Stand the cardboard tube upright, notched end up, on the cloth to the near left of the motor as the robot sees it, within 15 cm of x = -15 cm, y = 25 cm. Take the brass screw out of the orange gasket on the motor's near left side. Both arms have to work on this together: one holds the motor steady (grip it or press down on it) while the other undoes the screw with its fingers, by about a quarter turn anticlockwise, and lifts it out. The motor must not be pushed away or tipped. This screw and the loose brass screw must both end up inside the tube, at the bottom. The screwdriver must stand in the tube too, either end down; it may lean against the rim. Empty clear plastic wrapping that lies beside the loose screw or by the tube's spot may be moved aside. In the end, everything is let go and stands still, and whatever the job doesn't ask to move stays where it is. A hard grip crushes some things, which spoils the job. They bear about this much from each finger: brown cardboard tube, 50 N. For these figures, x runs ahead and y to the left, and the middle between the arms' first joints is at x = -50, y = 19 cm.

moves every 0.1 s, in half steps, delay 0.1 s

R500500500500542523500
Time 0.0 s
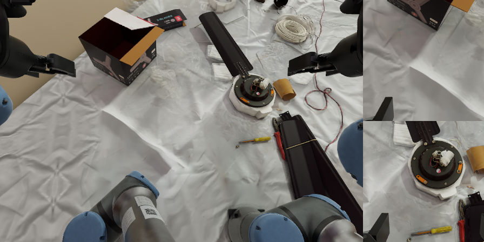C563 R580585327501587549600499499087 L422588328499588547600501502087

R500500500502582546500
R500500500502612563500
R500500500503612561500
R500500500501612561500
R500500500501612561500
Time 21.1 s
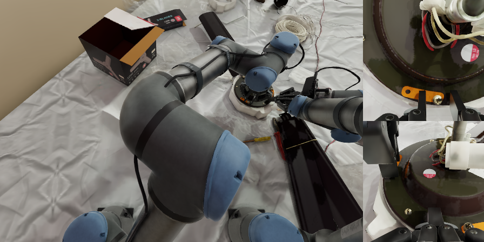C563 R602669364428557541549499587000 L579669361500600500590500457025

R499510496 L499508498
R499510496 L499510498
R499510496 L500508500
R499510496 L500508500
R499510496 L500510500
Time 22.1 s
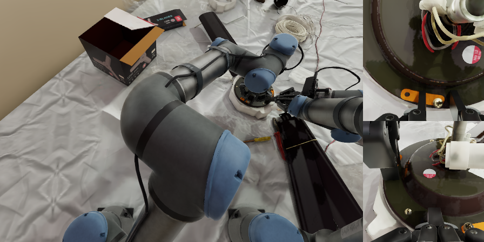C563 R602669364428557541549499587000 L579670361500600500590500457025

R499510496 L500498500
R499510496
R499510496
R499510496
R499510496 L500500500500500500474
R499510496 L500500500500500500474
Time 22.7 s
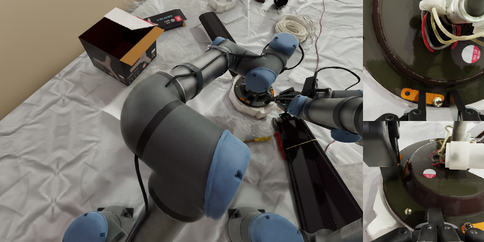C563 R602669364428557541549499587000 L579670361500600500590500457025

R499510496 L500500500500500500475
R499510496 L500500500500500500492
R499510496 L500500500500500500492
R499510496 L500500500500500500492
R499510496 L500500500500456500492
R499510496 L500500500500412500492
R499510496 L500500500500380500492
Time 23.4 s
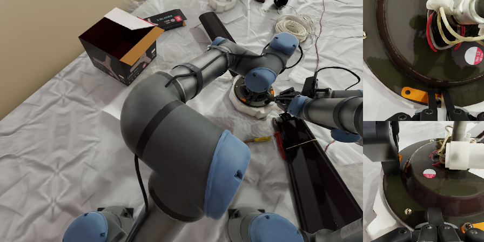C563 R602669364428557541549499587000 L579670361500600500596500471008

R499510496 L499498498500380500492
R499510496 L499498498499380498492
R499510496 L499496496499380498492
R499510496 L499496496500380500492
R499510496 L499496498500380500492
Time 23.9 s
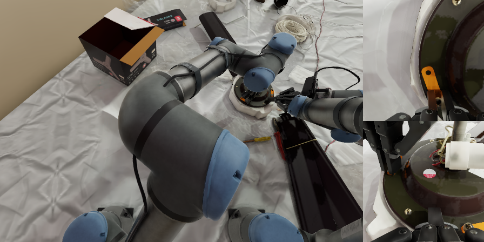C563 R602669364428557541549499587000 L578670361500600500579500562008

R499510496 L501496497500380500492
R499510496 L501498497502380499492
R499510496 L502498499502424499492
R499510496 L503500501502468499492
R499510496
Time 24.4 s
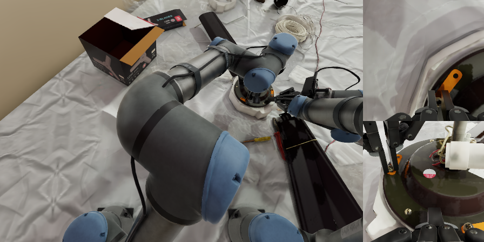C563 R602669364428557541549499587000 L578669361500600500509500600008

R499510496
R499510496
R499510496
R499510496
R499510496
R499510496 L503496501
R499510496 L503494501
R499510496 L503486501
R499510496 L503478501
R505488490495498498500 L500462500
R511466483494498496500 L495450498500502500492
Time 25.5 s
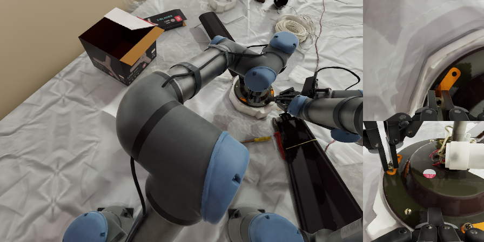C563 R602669364428557540548499587000 L578668361500600500509500600008

R531442461492500490518 L477438489500508500492
R547428449493502486518 L462432484500514500492
R560424436491502480534 L449430478501518497492
R560424436491502480522 L447432477500518500492
R560424436491502480534 L444434475500518500492
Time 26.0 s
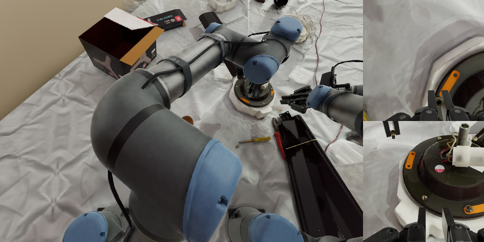C563 R611656353434566536549501587023 L571654358500600500518500598008

R560426436489502481524 L444434475500518500492
R558426437489500481535 L444434475502518499492
R558426437491500480526 L446434475500518500492
R558424437491500480536 L446434475500518500492
R560424436491502480527 L444436475500518500492
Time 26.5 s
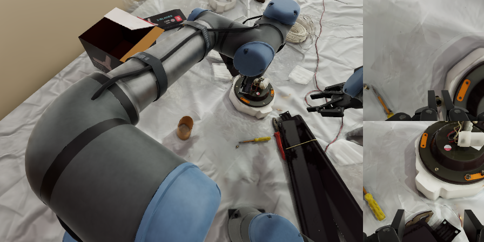C563 R624640339446578530549501587065 L559639352500600500532500595008

R560424436489502481517 L444434475502518499492
R559426434491502480505 L444434475500518500492
R538452459493500488500 L464458483500512500492
R517478481 L485482493
hold
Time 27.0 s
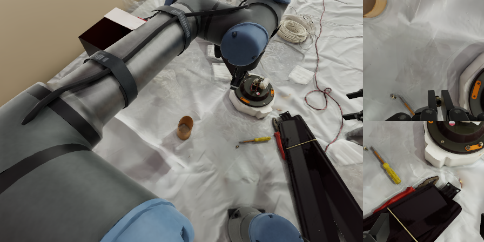C563 R636625326457587525550500586087 L548627348500600500543500590008

hold
hold
L490504497
L463520492
L424542485
L391562474
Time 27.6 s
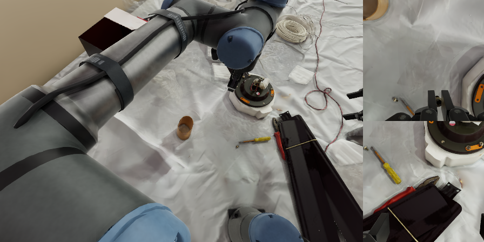C563 R636625326457587525550500587087 L544629347500600500543500590008

L372576457
L365586443
L369588432
L383582429
L409568437
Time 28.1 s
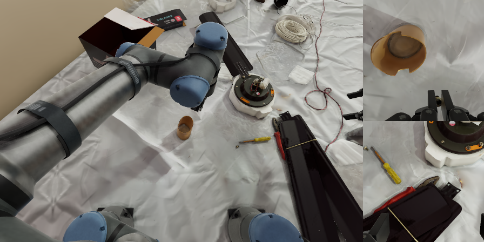C563 R636625326457587525550500587087 L516648335500600500543500590008

L442544457
L475520479
L494504494
hold
hold
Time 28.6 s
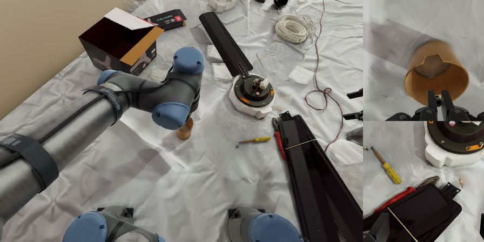C563 R636625326457587525550500587087 L506655328500600500543500590008

hold
L499524503500496500492
L495576508500492500492
L490622508498488501492
L488612502498490501492
L493560498
L497516499
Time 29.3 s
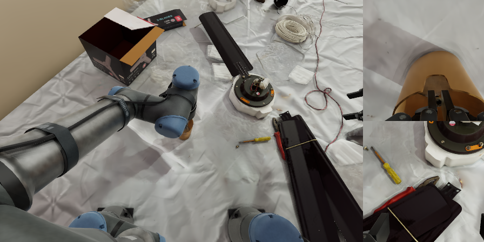C563 R636625326457587525550500587087 L505672329500600500538500593008

hold
hold
hold
L500502500500500500514
L500500500500500500509
L500500500500500500509
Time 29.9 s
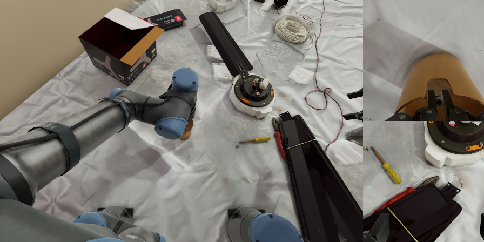C563 R636625326457587525550500587087 L505673329500600500538500593013

hold
L500462500
L500424500
L501384502502500499509
L501374502500500500509
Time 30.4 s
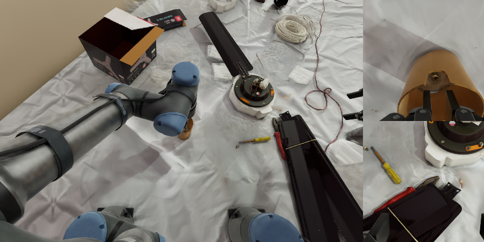C563 R636625326457587525550500587087 L505665329500600499538501593017

L501414502500500500508
L501462502
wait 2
L506502500500504500500
L522506501500516500500
L547512500500534500500
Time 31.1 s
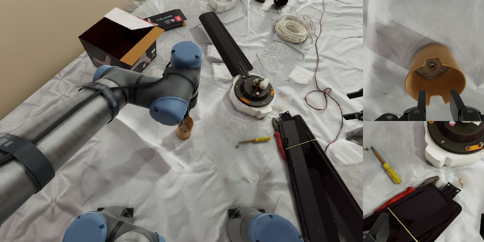C563 R636625326457587525550500587087 L505652329500600499539501592026

L573518501502552499500
L595524498502566499500
L611532490500576500500
L625538481500584500500
L632544472500588500500
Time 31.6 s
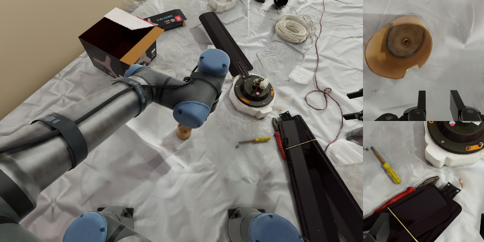C563 R636625326457587525550500587087 L524658328500600500576500565026

L634548465502590499500
L631550457500588500500
L623552452500584500500
L611548449500574500500
L593542452500562500500
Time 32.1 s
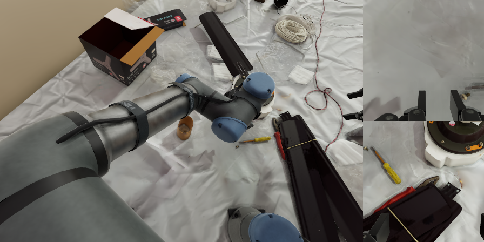C563 R636625326457587525550500587087 L553669319500600500600500502026

L571532460500548500500
L544520474500530500500
L519510489502514499500
L506502498
hold
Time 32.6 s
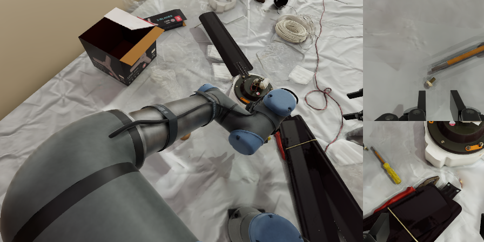C563 R636625326457587525550500587087 L565674312500600500596500474026

hold
hold
L498524501
L492570503
L491590503
L491562503
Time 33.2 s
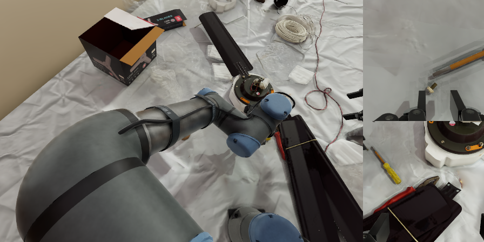C563 R636625326457587525550500587087 L565681312500600500596500473026

L496520501
hold
hold
hold
L500500500500500500474
L500500500500500500474
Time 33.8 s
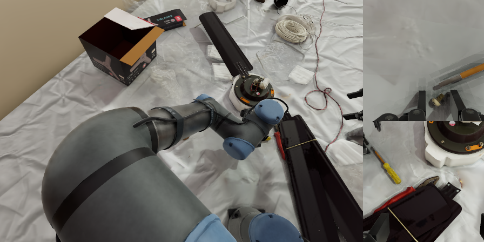C563 R636625326457587525550500587087 L564686312500600500596500473025

L500500500500500500475
L500500500500500500489
L494474502500504500489
L489448504500508500489
L472436510500524500490
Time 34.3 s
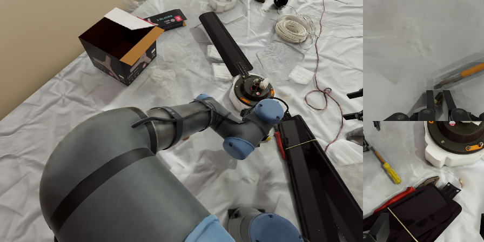C563 R636625326457587525550500587087 L563684312500600500596500472011

L459444515500534500490
L448456515500544500490
L448460515500542500490
L448462515500544500490
L446462515500542500490
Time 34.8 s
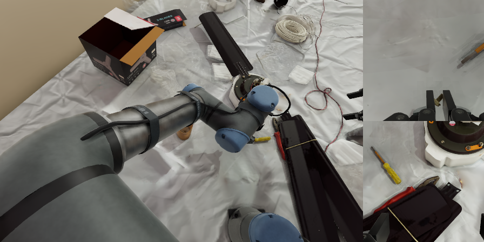C563 R636625326457587525550500587087 L554673315500600500584500446011

L448462515500544500490
L448462515500542500490
L448462515500544500490
L446462515500542500490
L448462515500544500490
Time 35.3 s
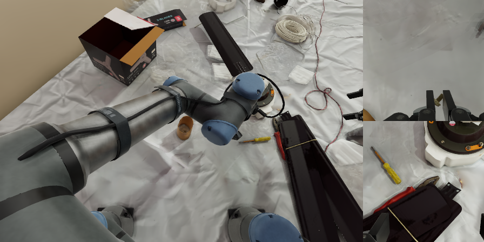C563 R636625326457587525550500587087 L541665319500600500561500421011

L448462515500542500490
L448462515500544500490
L446462515500542500490
L446462515500544500490
L447462513500542500490
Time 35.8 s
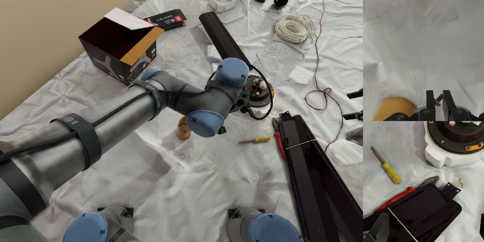C563 R636625326457587525550500587087 L529657322500600500531500405011

L448462515500542500490
L448462515500542500490
L446464515500544500490
L448462515500544500490
L447464513500544500490
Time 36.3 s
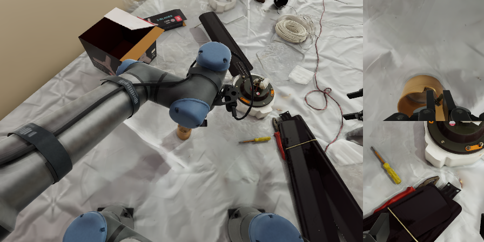C563 R636625326457587525550500587087 L517649326500600500497500400011

L448462515499542498490
L448460515499542498490
L449460516500542500490
L467474510502528499490
L485488505502512499490
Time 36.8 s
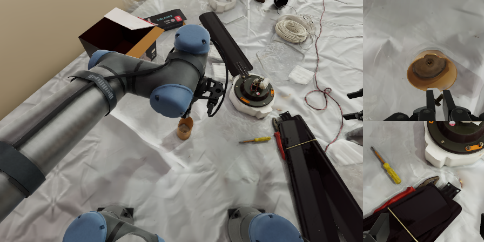C563 R636625326457587525550500587087 L505641329500600499465499406011

hold
hold
hold
L503518503
L506570511
L508634510
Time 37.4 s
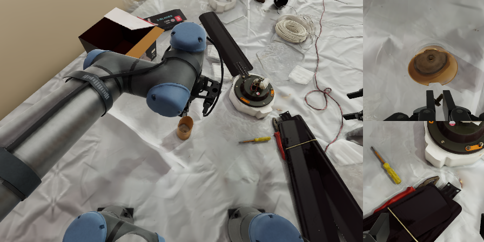C563 R636625326457587525550500587087 L505642330500600500462500407011

L507672502
L504662488
L501614485
L498554490
L499514496
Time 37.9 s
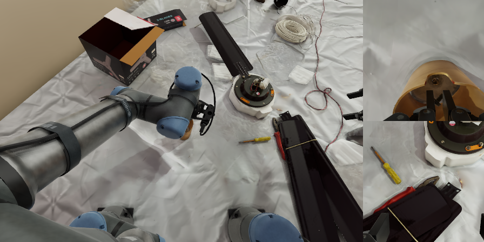C563 R636625326457587525550500587087 L505672329500600500462500407011

L500502500
hold
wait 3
L500500500500500500514
L500500500500500500507
L500500500500500500507
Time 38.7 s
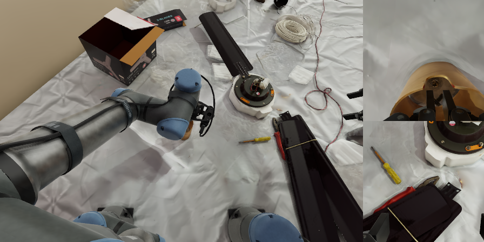C563 R636625326457587525550500587087 L505673329500600500462500407015

hold
L500462500
L500424500
L500382500500500500508
L500374500500500500508
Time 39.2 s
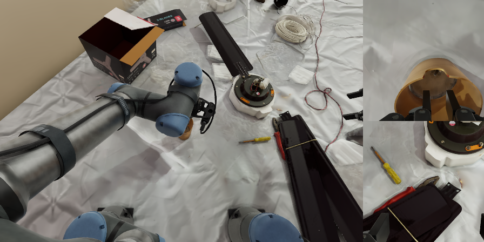C563 R636625326457587525550500587087 L505665329500600500462500407018

L501414502500500500507
L501462502
hold
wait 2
L509504501502498499500
L534514505504490492500
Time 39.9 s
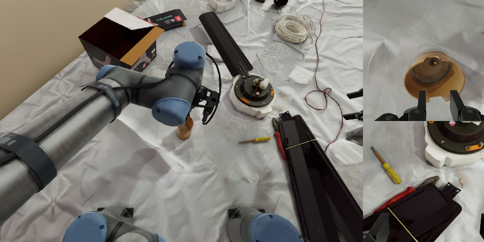C563 R636625326457587525550500587087 L506652329500600500462500407026

L569530509507482485500
L605546509506474476500
L631556504507468472500
L649558493502464465500
L656558480499464462500
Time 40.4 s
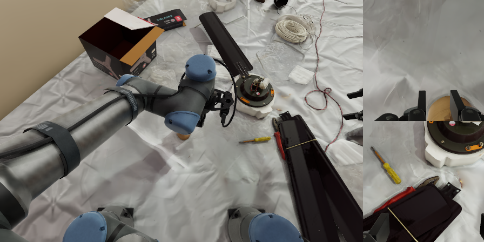C563 R636625326457587525550500587087 L526660331515599506480509402026

L658554466494466460500
L649550453490468461500
L633542444487472464500
L609532442487478471500
L582524449489484476500
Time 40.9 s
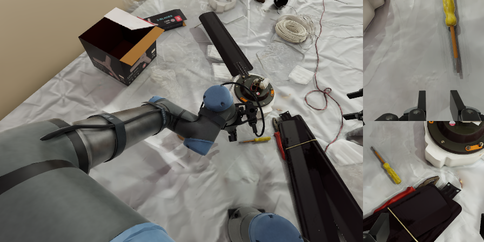C563 R636625326457587525550500587087 L559671322542590508508505400026

L549514465493490486500
L522508484495496493500
L507502495
L502502499
hold
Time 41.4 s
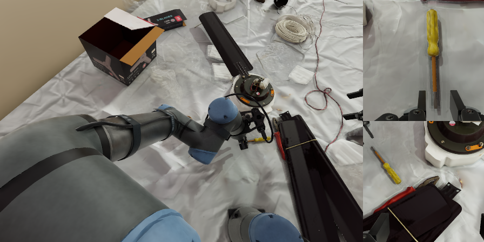C563 R636625326457587525550500587087 L568673317549587507514500401026

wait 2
L513524502
L539570507
L550590508
L533560503
L511518500
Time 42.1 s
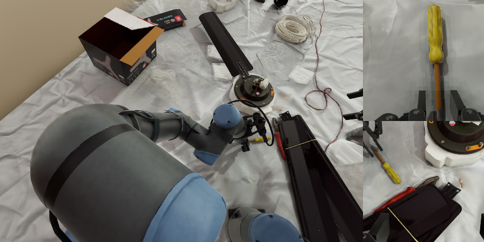C563 R636625326457587525550500587087 L574684318549587507514500401026

hold
hold
hold
L501498502500498500474
L500498500500498500474
L500498500500498500476
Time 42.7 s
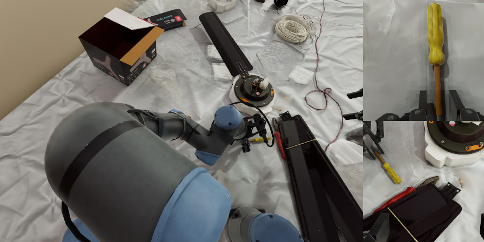C563 R636625326457587525550500587087 L575685318549587507515500401016

L500498500502500499492
L498470501500500500494
L496444499499502503494
L468420501492494513494
L444418503487486522494
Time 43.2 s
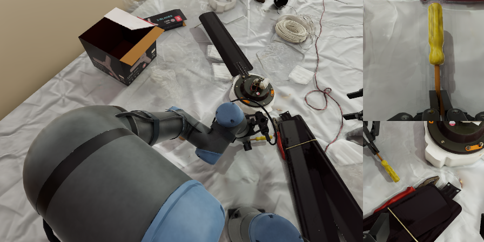C563 R636625326457587525550500587087 L574679318548587506515499401005

L421426505483478530494
L419438506482478532494
L417448506481478535494
L417446506480478533494
L417446505480478533494
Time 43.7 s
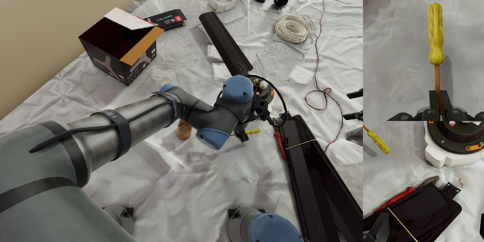C563 R636625326457587525550500587087 L557664318525597499531491405005

L417446505482478532494
L418446504482478534494
L417448505482478532494
L417446505480478533494
L417446505480478533494
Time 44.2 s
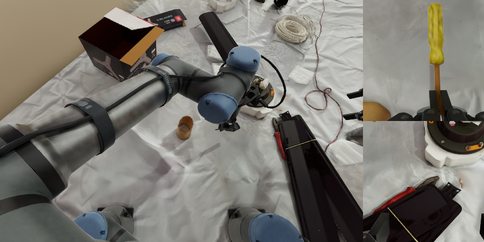C563 R636625326457587525550500587087 L538652319501599486549488414005

L418446504481478535494
L417450505481478535494
L417448505481478535494
L417448505480478533494
L418448504480478533494
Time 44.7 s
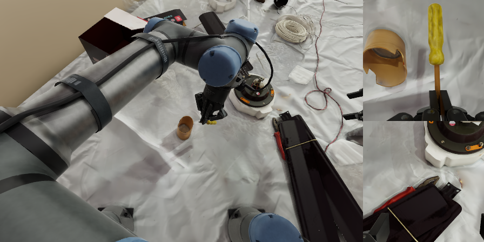C563 R636625326457587525550500587087 L519640320478593469566490425005

L418448504480478533494
L418448504481478535494
L417448505481478535494
L448468502488486521494
L477486502495494508494
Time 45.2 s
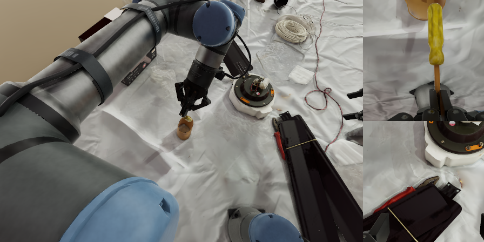C563 R636625326457587525550500587087 L501628320463579451579499439005

hold
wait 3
L503540508
L510626516
L510702516
L506688504
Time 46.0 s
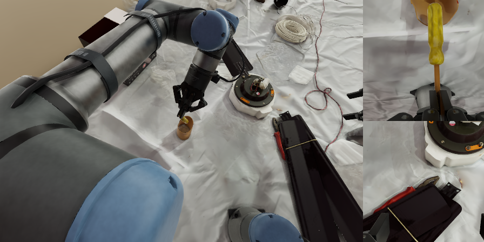C563 R636625326457587525550500587087 L500640322462578450580499440005

L501600497
L501528497
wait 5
L500504500
L500506500
L500506500
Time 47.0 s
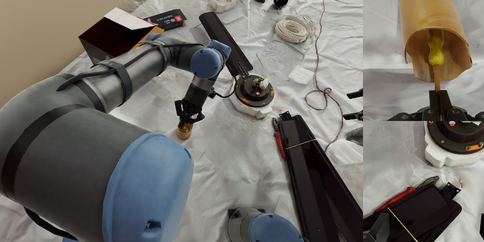C563 R636625326457587525550500587087 L501658322462577449580499440005

L499506498
L499506498
L500508500
L500506500
L500506500
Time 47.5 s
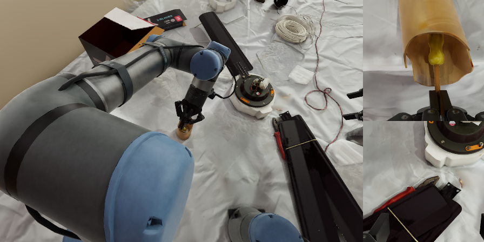C563 R636625326457587525550500587087 L501660322462577449580499440005

L499506498
L500506500
L500508500
L500508500
L500508500
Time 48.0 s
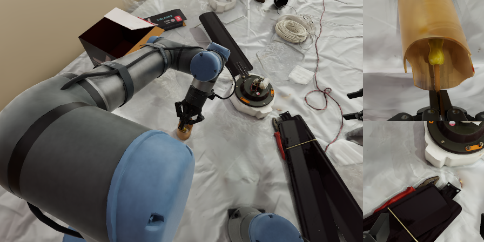C563 R636625326457587525550500587087 L501661322462577449580499440005

L499506498
L500500500
hold
L501498502
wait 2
L500498500500500500520
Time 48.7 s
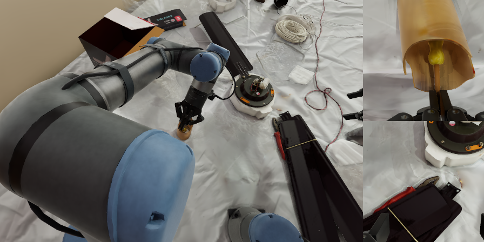C563 R636625326457587525550500587087 L501661322462577449580499440005

L500498500500500500520
L504474505500500500520
L508450510503500501509
L512408515503500501540
L512386517502500499540
